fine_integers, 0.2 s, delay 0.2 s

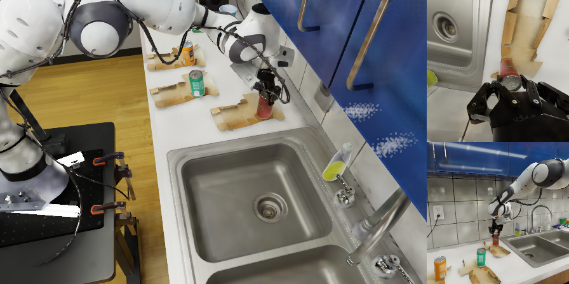R 773 152 96, 17 2 -98, -24 97 -2, 58. Camera 407 -573 789, 14 62 -77, 97 -22 0
77267,15205,9637,-3630,29449,-12,5774

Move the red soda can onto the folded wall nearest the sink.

77764,15173,9329,-3668,29424,256,1755
